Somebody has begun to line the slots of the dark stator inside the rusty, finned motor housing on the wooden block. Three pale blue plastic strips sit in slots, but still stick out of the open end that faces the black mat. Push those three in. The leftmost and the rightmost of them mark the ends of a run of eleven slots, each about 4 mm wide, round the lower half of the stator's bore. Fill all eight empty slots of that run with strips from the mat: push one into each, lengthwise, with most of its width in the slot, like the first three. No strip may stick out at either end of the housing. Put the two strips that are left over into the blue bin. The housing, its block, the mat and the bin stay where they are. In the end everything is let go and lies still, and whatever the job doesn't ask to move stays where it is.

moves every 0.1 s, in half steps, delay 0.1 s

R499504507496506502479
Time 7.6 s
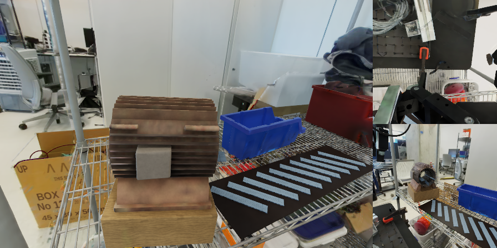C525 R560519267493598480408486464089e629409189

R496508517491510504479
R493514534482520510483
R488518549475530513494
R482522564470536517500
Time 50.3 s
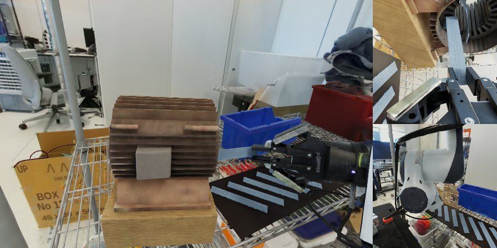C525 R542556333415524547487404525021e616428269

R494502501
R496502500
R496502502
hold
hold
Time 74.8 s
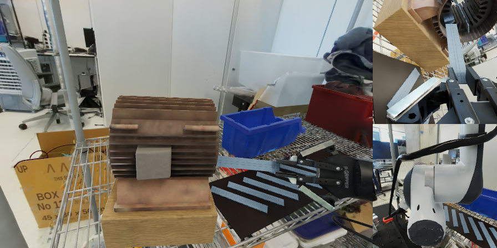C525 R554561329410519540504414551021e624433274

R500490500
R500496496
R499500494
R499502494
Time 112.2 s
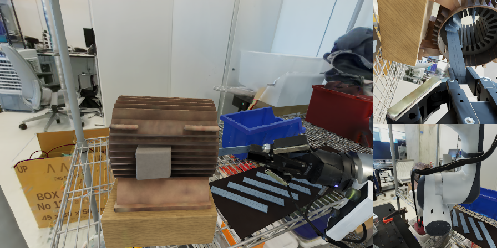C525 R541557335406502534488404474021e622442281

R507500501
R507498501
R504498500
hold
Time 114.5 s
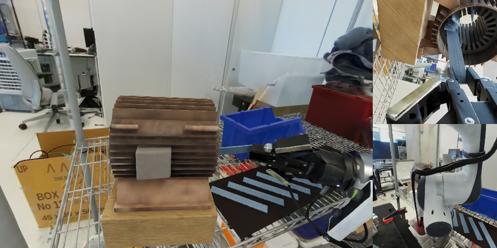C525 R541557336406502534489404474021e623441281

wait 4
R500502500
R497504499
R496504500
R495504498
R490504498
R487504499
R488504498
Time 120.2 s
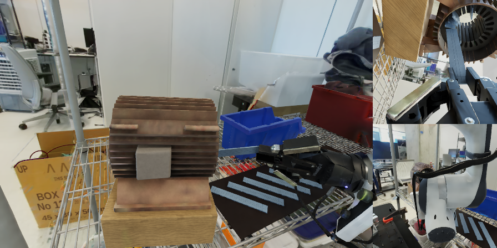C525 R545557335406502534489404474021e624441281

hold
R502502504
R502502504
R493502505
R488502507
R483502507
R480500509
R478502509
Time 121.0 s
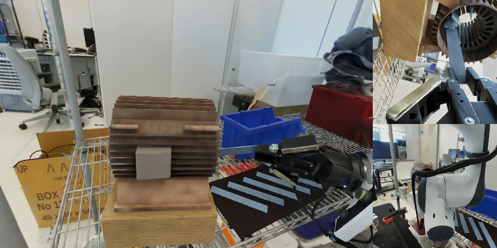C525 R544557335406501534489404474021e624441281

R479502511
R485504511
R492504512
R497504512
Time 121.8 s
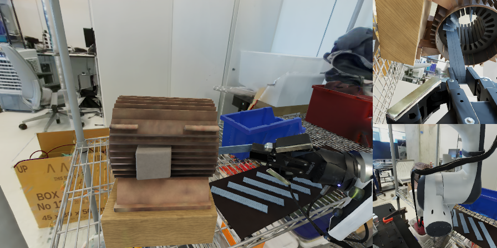C525 R541556336406502534489404474021e622441281

R499504507
R498504505
R499504503
R500504500
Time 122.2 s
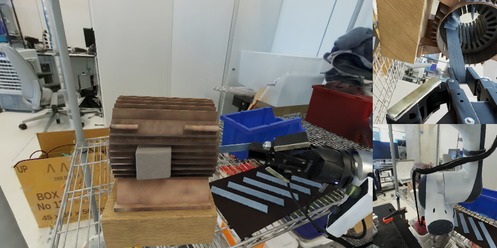C525 R541556337406502534488404474021e622441281

R500504500
R500504500
R500504500
hold
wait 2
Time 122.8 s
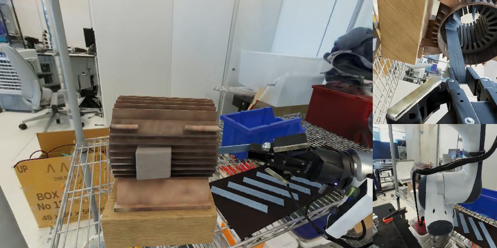C525 R541557337406502534488404474021e622442281

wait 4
R499498498
R497498497
R495498498
R495498498
R490498498
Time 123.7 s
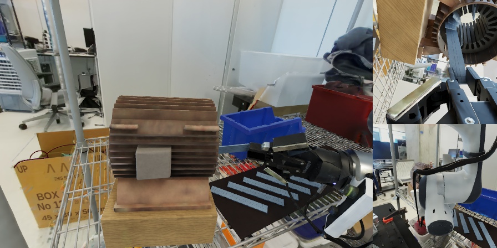C525 R541557337406502534489404474021e622442281

R488500497
R490500498
R492502497
R495502498
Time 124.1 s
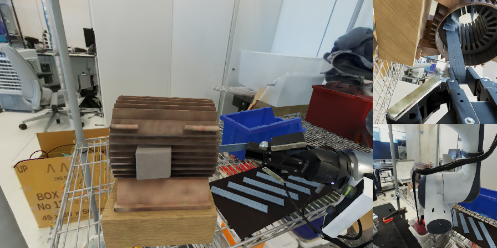C525 R539556337406501534490404475021e622442281

R497504499
R497504499
R497504499
R497504499
R497504499
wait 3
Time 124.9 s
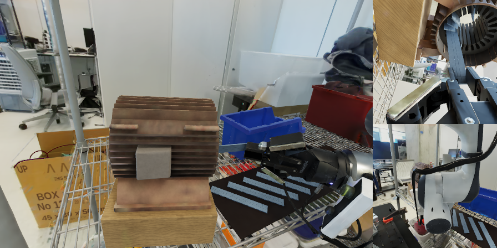C525 R539557337406502534489404475021e622442281

hold
hold
hold
R502502495
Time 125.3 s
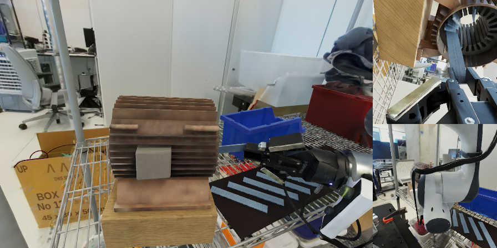C525 R539557336406502534489404474021e621442281

R501502493
R501502491
R501502491
R501502493
R501502493
R496502491
R489502489
R482502488499500503490
R475502487
R470502487500498504490
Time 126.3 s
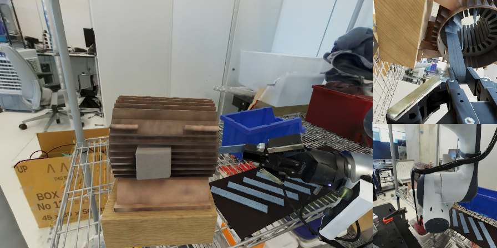C525 R538557336406502534489404474021e621442281

R467502488
R464502492
R463502496501500506490
R460502498501500506490
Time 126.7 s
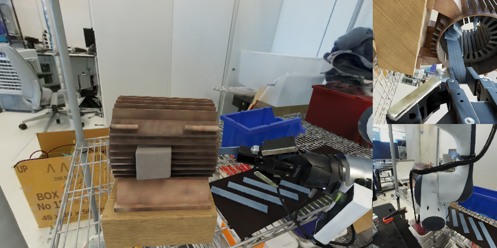C525 R534558334406501534489404474021e619443282

R457502501501498506490
R456502504501498506490
R451502503501498506490
R451502503501498506490
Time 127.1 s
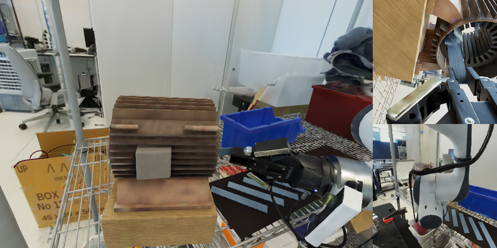C525 R531558334406500534490404475021e618444283

R451502503501498506490
R456502504501498506490
R460502502
R464500502
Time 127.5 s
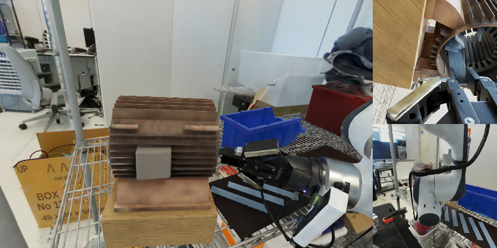C525 R525559334406499533492404474021e616446284

R466500502
R468500503
R473500503
R479500502
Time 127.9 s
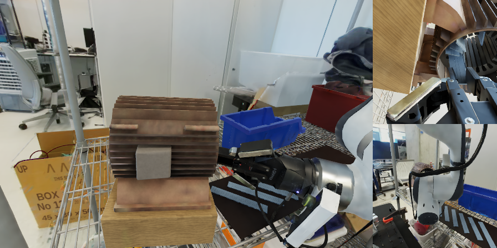C525 R523559334406498533493404474021e615447284

R484500503
R488500503
R491500504
R497500503
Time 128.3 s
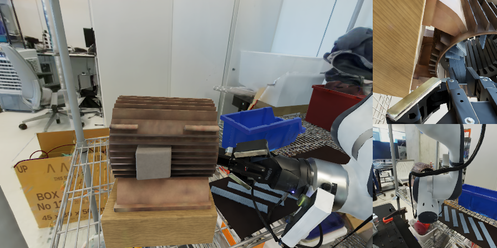C525 R520559334406497533494404474021e614448285

R501500502
R503498503
R503498503
R503498503
R503498503
R503498503
R503498503
R503498503
R503498503
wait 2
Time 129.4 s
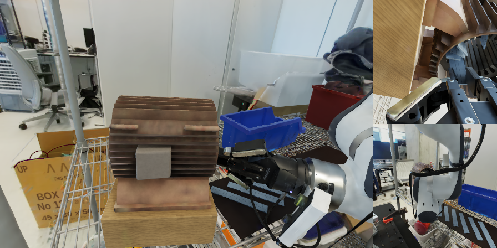C525 R520559334406497533494404474021e614449285

hold
hold
hold
R499498498501500502514
R499498498501500502514
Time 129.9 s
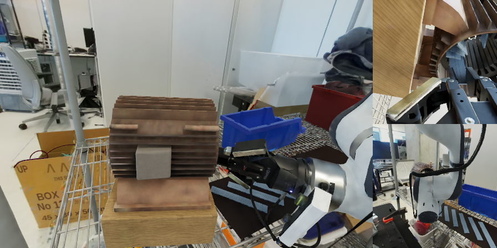C525 R520559335406497533494404474021e614449285

R499500498501500502514
R499500498501500502507
R498500496
R498498494
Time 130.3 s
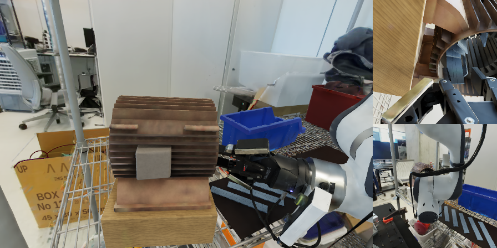C525 R520559335406497533494404474036e614449285

R498498496
hold
hold
hold
hold
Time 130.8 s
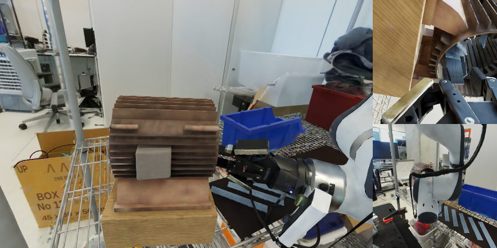C525 R520559335406496533495404474036e614449285

R508500503
R514498507
R526496515
R534496523
R537494525
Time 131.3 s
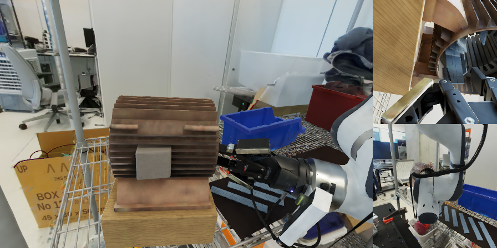C525 R522559336406496534495404474036e615449285

R538492527
R528494521
R520496511496496500500
R511496504496494500479
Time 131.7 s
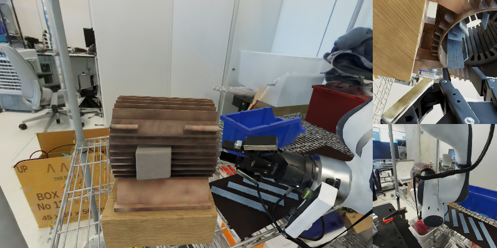C525 R526559339406495535494404472036e617449285

R506498499494494501479
R488496498494496501483
R473498498496496500493
R460498498
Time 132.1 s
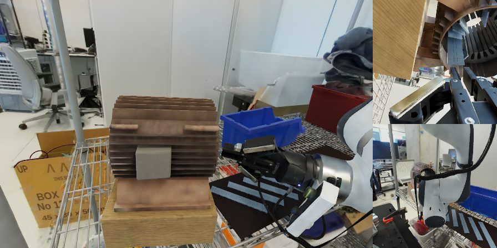C525 R527559339406496534494404472014e618449285

R449498498
R444502500
R442506501
R442510503494500496500
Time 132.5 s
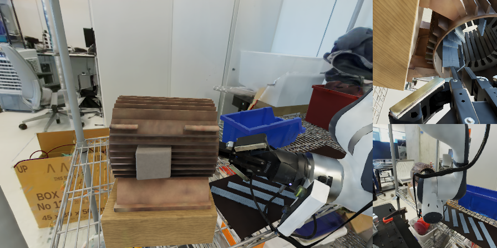C525 R521557338406494533497404472015e615449285

R445512504496500495500
R461512506496500495500
R475512507
R489512509
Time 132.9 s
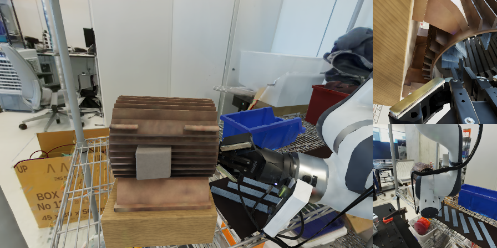C525 R514557337405494532497404473015e612450285

R495512509496502495500
R520512507496502495500
R543510503496502495500
R571508504490504498521
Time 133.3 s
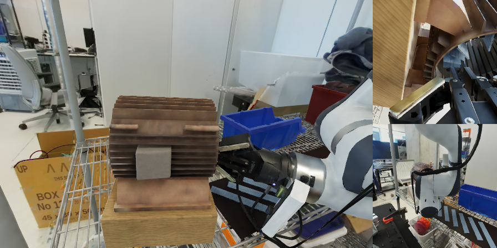C525 R514557338405495532496404473015e612450286

R595504503483504501521
R597496498479504502518
R601486502470506506508
R599480503462508508500
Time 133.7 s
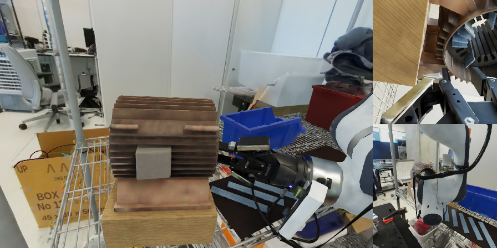C525 R525561340407497537495402479036e616450286

R574476499466504508500
R576474500465504509500
R579476501458506509500
R565478498466504506500
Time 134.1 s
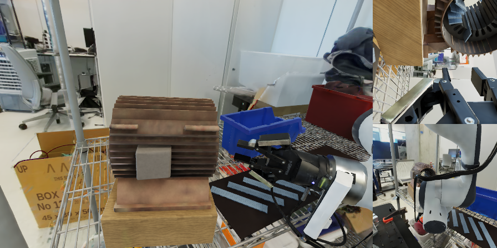C525 R537560343409499542499400495036e622448285

R574482501462506508500
R581484502457506507500
R566488498463504505500
R574490501460506504500
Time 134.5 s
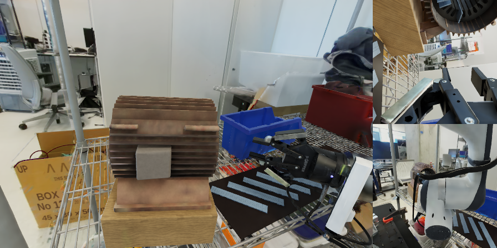C525 R547560346411502546504401512036e625444283

R580492503457508505500
R563490499463504505500
R572492502461506506500
R580494503457508505500
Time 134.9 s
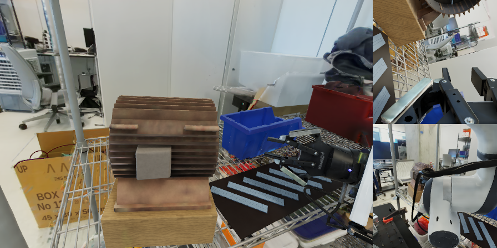C525 R557560349414507550509405529036e629442280

R565494500463506505500
R572496502459506507500
R578498504455508506500
R564498501463506505500
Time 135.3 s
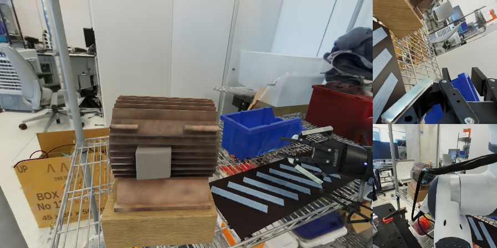C525 R568561351416513552514411544036e632440279

R572500506461508506500
R577504508457508507500
R565502505463506505500
R572506511459508507500
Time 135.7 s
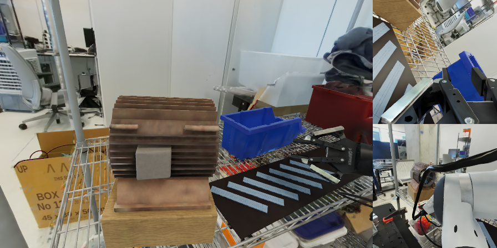C525 R578563353418519553520421558036e634438277

R578510514456508508500
R564508512463506505500
R572512515461508506500
R576518515457510507500
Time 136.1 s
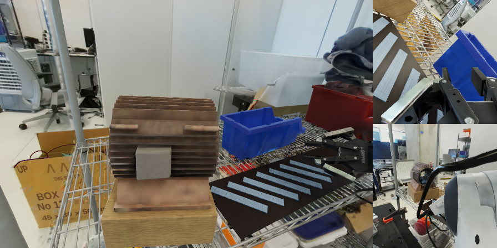C525 R588566355419525553525433570036e636438276

R564516512461508506500
R570524516461510506500
R575532518457510507500
R565532514462508508500
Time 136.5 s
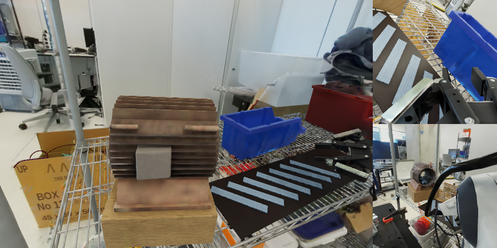C525 R598568357421531553531447579036e638438276

R571540518460510508500
R576546520457510507500
R566544517462510508500
R571546519460510508500
